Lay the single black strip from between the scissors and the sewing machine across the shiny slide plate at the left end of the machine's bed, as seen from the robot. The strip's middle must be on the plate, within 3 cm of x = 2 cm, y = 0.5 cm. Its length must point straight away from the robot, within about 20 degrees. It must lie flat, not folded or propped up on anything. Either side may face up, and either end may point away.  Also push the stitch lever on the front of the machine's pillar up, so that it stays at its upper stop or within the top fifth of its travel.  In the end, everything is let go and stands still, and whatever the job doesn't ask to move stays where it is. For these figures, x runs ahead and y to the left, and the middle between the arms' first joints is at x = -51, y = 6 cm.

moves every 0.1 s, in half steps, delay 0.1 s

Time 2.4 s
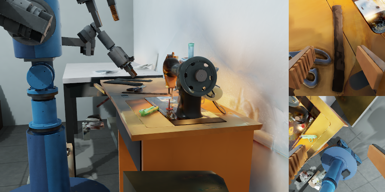C512 R477492433528595513451526417068 L488548586563577490483500401046

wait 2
L513512497
L522528493
L536550488
L547564485500498500500
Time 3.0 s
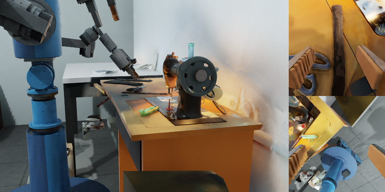C512 R477492433528595513451526417068 L495555584563577490484500401046

L538556487
L528542488
L520532493
L515526496
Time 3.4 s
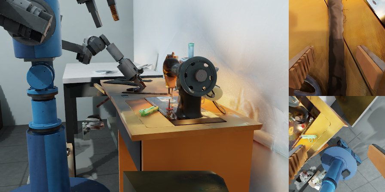C512 R477492433528595513451526417068 L501564582563577490485500401046

L511518498
L509510498
L504504499
hold
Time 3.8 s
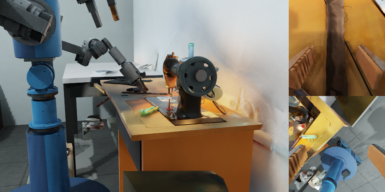C512 R477492433528595513451526417068 L502566582563577490485500401046

hold
hold
L500500500500500500460
L500500500500500500460
L500500500500500500480
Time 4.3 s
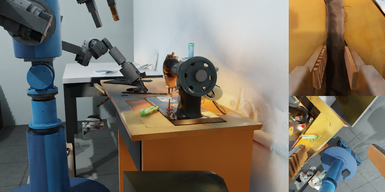C512 R477492433528595513451526417068 L502566582563577490485500401009

L500500500500500500491
L500500500500500500492
L500500500500500500492
L500488500
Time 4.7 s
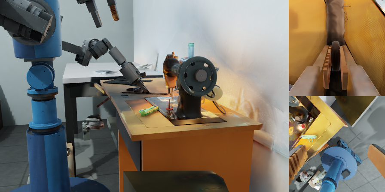C512 R477492433528595513451526417068 L502566582563577490485500401009

L500474500
L503452495
L507434489
L508420483
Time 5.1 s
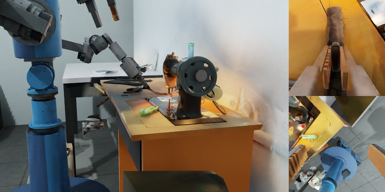C512 R477492433528595513451526417068 L504554580563577490484500401009

L509410480
L516422467496496499492
L521436458494490499492
L526460443488478499492
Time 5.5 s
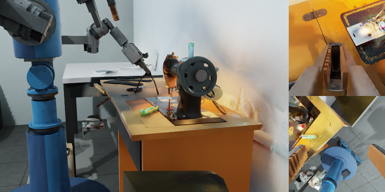C512 R477492433528595513451526417068 L507540574564576491488498401009

L531482431480468499492
L530494429480470499492
L529500431482474500492
L520502451487482501492
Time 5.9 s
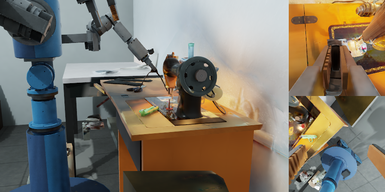C512 R477492433528595513451526417068 L514538560566575495512483402009

L509500469494490501492
L505500487496496499492
L499500496
hold
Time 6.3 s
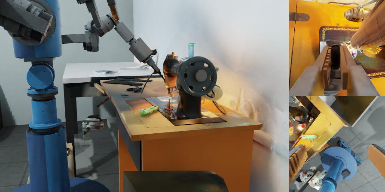C512 R477492433528595513451526417068 L515538556566575495516479403009

hold
hold
hold
hold
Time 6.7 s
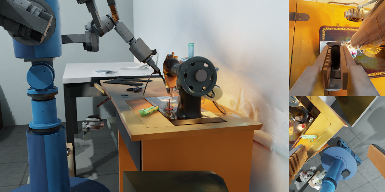C512 R477492433528595513451526417068 L515538556566575495516479404009

hold
hold
L502516499
L506532499
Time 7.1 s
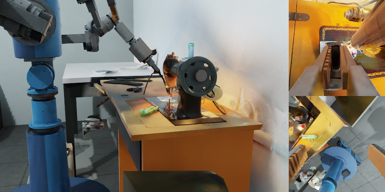C512 R477492433528595513451526417068 L515539556566575495516479404009

L506544499
L507552498
L511556498
L515556499496500501492
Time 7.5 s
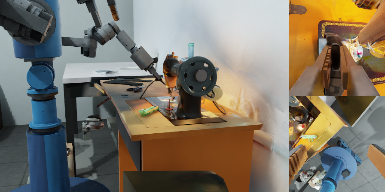C512 R477492433528595513451526417068 L517550556566575495516479404009

L521552499492500500492
L524550502490500498492
L520542501490500498492
L516534502494500501492
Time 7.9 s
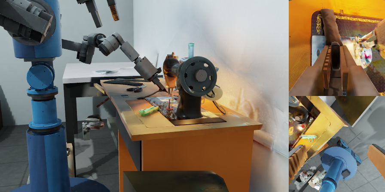C512 R477492433528595513451526417068 L522561556567574489516472405009

L510524500
L508516500
L504508499500500500518
L500500498500500500518
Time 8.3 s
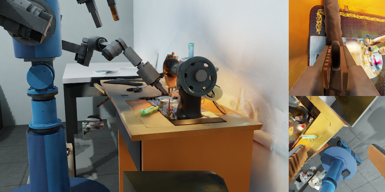C512 R477492433528595513451526417068 L524564556566574489516471406020

L499498498500500500505
L500500500
hold
hold
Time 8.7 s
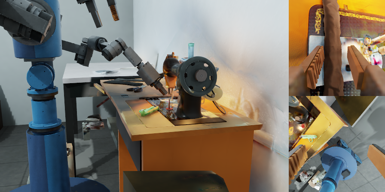C512 R477492433528595513451526417068 L524564556566574489516471406026

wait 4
R510508511496502499490 L493484502500500500504
R519516523492506498490 L486468505
R542534547484510498486 L471452516502502500512
R562548566476514496488 L459440525504506501511
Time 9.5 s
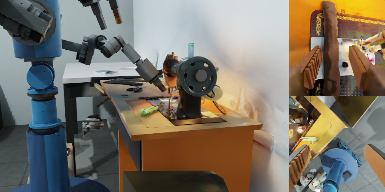C512 R484497441531595503445520419050 L519555557566574488514472405039

R567558574475516494485 L449430539510510502516
R569564579473516491488 L440426545514514503514
R565572580474512488485 L445434542512514503513
R559578580475510484488 L452442538509510504511
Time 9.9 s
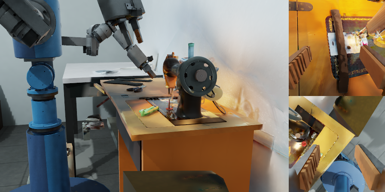C512 R497509455536592484437512424030 L508542565564576488506479402061

R551582580477510478486 L469460527505506503506
R544586581479508474488 L482476516504504501500
R534588582484506471488 L492488508
R527590583487506470490
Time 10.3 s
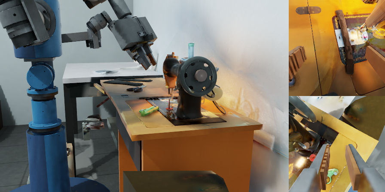C512 R508527472552579467432514428009 L503536568562577488503483402067

R519576573489504477492
R510564562492504482495
R506542543495504486500
R502526527498502493500
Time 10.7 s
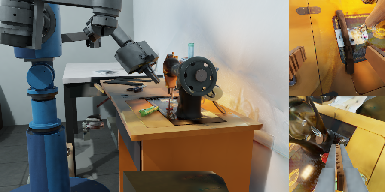C512 R511541486562568461432520429000 L503536568562577488503483402067

R501512513
hold
hold
hold
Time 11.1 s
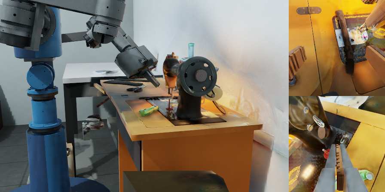C512 R511542487562567460432521430000 L503536569562578488503483402067

R512510495501504496500
R525520492504508491500
R535532492507512487500
R542540490508516485500
R539530491505512489500
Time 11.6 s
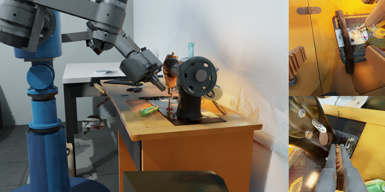C512 R520549484565562456428531438000 L503536569562578488503483402067

R536520494502506492500
R530510497
R525502498
R511490498
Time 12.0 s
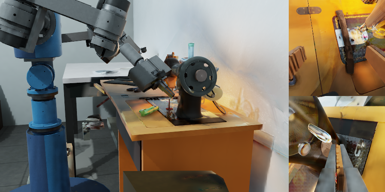C512 R526551484565561455428534440000 L503536569562578488503483402067

R494482499
R490476498
R488472497
R494466499
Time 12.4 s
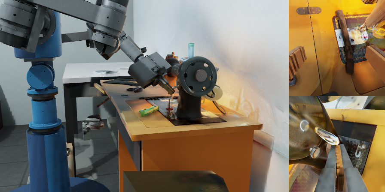C512 R523546484565562456428533439000 L503536569562578488503483402067

R500460500
R504462501
R506468501
R506476499
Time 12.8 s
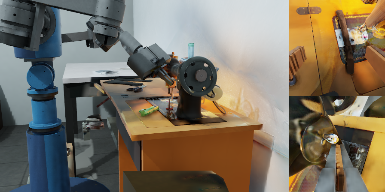C512 R524539484565561456428534440000 L503536569562578488503483402067

R506484499
R502492500
hold
hold
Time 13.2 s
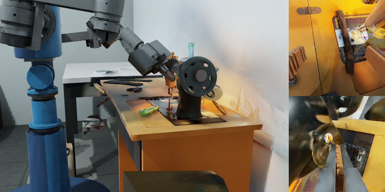C512 R524537484565562456428533440000 L503536569562578488503483402067

hold
R489498502
R478498505
R459494509500500502514
R444488511500500502514
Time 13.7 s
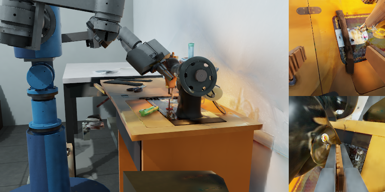C512 R520536484565561455427533440010 L503536569562578488503483402067

R448480510500498500540
R453472507500498500540
R468478505500500500528
R481488504500500500515
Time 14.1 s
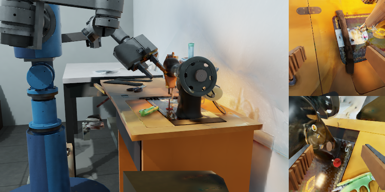C512 R510531486566561455428534440065 L503536569562578488503483402067

R491496502
hold
hold
hold
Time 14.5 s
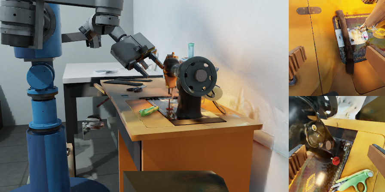C512 R509530486565561455427534440068 L503536569562578488503483402067

hold
hold
hold
hold
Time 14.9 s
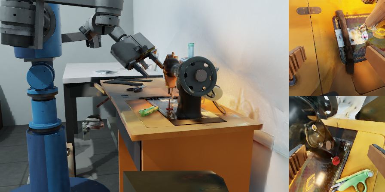C512 R509530486565561455427534440068 L503536569562578488503483402067

hold
hold
hold
hold
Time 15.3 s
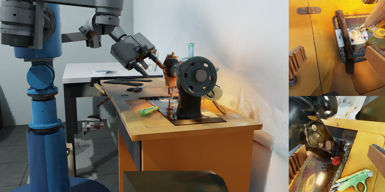C512 R509530486565561455427534440068 L503536569562578488503483402067

hold
hold
hold
hold
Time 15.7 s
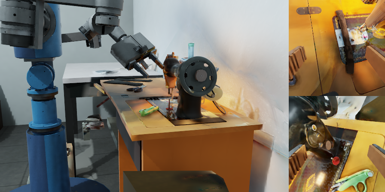C512 R509530486565561455427534440068 L503536569562578488503483402067

done
